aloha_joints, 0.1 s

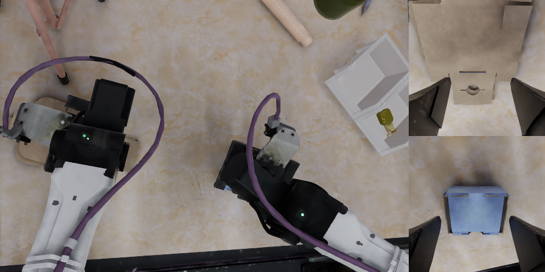R joints 52 107 78 -54 22 68, 249 -44 54, 34 -13 -93, -32 -95 1, 90. L joints -13 101 70 -55 -19 -87, 325 254 52, 13 30 -95, 96 -28 5, 80. Camera 302 199 703, 5 -24 -97, -1 -97 24
[-0.232, 1.758, 1.219, -0.954, -0.328, -1.511, 0.88, 0.901, 1.865, 1.358, -0.935, 0.378, 1.194, 0.99]

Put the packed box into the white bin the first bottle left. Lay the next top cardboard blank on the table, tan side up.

[-0.221, 1.787, 1.233, -0.997, -0.299, -1.527, 0.88, 0.901, 1.865, 1.358, -0.935, 0.378, 1.194, 1.00]
